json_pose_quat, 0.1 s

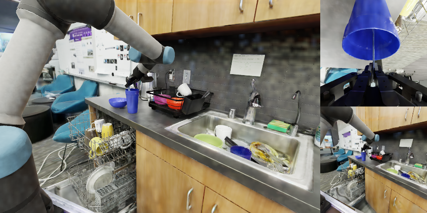R 718 133 869, 12 73 -68, -98 19 3, 3. Camera -139 -396 1021, 90 32 -28, 35 -94 4
{"arm": {"position": [0.718, 0.133, 0.869], "rotation": [0.299, -0.578, 0.710, 0.267], "gripper": 0.003}}

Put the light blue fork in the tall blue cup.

{"arm": {"gripper": 0.022}}
